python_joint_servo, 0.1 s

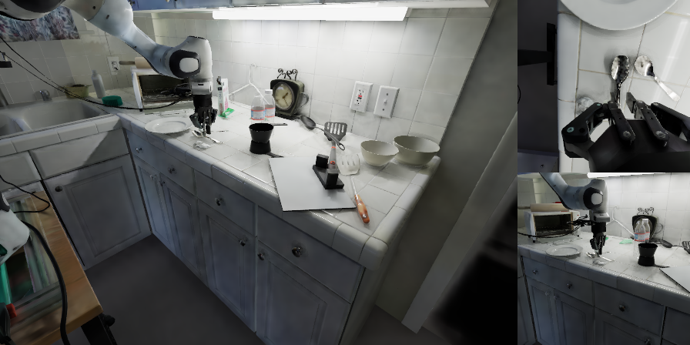R joints 16 36 -13 -93 9 128 81, 684 70 31, 0 0 -100, 98 19 0, 27. Camera 133 -776 419, 62 60 -51, 70 -71 1
arm.servo_j([0.288, 0.625, -0.223, -1.626, 0.151, 2.227, 1.417])
arm.gripper.move(0.027)

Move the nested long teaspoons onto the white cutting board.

arm.servo_j([0.289, 0.623, -0.224, -1.636, 0.152, 2.234, 1.425])
arm.gripper.move(0.022)
